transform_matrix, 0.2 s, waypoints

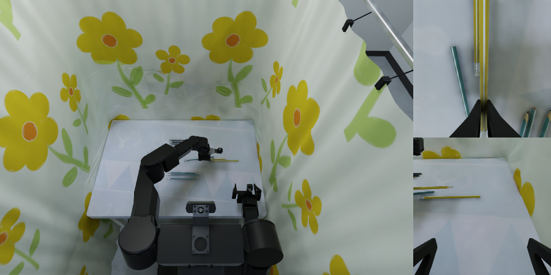R 330 -227 104, 94 0 -35, 0 -100 -1, 99. L 517 -13 55, 1 -8 -100, -100 -3 -1, 6. Camera -105 -10 1269, 54 -1 -84, 0 -100 1
right matrix: 0.355 -0.001 0.935 0.330 -0.013 -1.000 0.004 -0.227 0.935 -0.014 -0.354 0.104; gripper: 0.099
left matrix: 0.031 -0.999 0.010 0.517 -0.996 -0.032 -0.085 -0.013 0.085 -0.007 -0.996 0.055; gripper: 0.006

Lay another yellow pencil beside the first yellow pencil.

right matrix: 0.355 0.006 0.935 0.330 -0.005 -1.000 0.008 -0.227 0.935 -0.008 -0.355 0.104
left matrix: 0.037 -0.999 0.014 0.515 -0.995 -0.038 -0.087 -0.060 0.088 -0.011 -0.996 0.050; gripper: 0.000
